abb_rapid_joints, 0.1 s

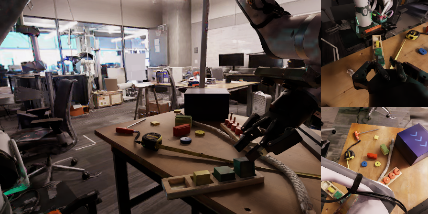R joints -13 41 -6 -86 11 79 8, 477 -112 58, -64 41 -65, 53 85 1, 41. Camera 64 -311 258, 63 75 -22, 76 -65 -3
MoveAbsJ [-13.4,41.1,-6.2,-86.1,11.3,78.5,7.7], vmax, fine, tool0;
g_MoveTo 41.1;

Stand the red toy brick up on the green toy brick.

MoveAbsJ [-12.9,37.3,-6.3,-90.5,18.1,79.7,16.1], vmax, fine, tool0;
g_MoveTo 81.6;
